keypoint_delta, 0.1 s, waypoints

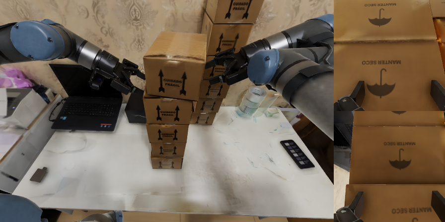R 128 258 413, -90 44 1, -1 0 -100, 88. L -79 318 430, 82 57 -2, 3 0 100, 87. Camera 745, 0 72 69, 100 0 0

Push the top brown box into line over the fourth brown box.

R485498505503503501502504501 L509499499499501497501500506
